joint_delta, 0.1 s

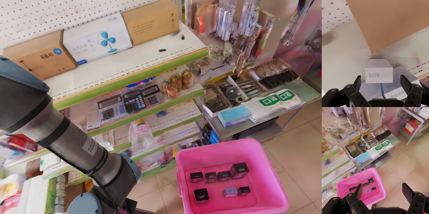R joints -71 -53 -112 -77 81 16, 375 -359 135, 50 0 -87, 1 -100 0, 88. L joints -18 -113 -47 -111 90 60, 322 855 143, 0 0 -100, 19 -98 0, 87. Camera 79 -16 463, 52 30 -80, 30 -94 -16

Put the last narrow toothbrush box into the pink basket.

L500504480516500498501
